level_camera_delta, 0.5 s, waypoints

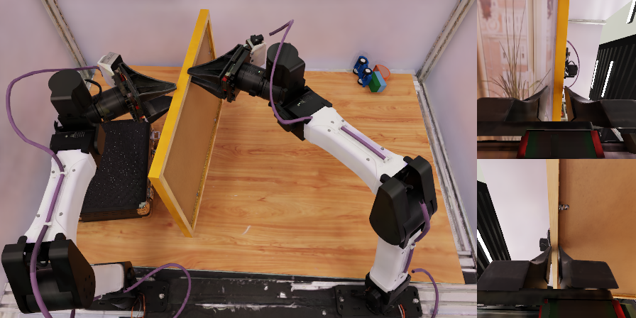R -97 557 543, -89 -1 45, -1 100 1, 15. L -146 567 498, 86 1 51, 0 -100 2, 37. Camera 950, -1 86 52, 100 2 0

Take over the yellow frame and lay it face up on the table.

R499503501499500499485 L504494497501499500499
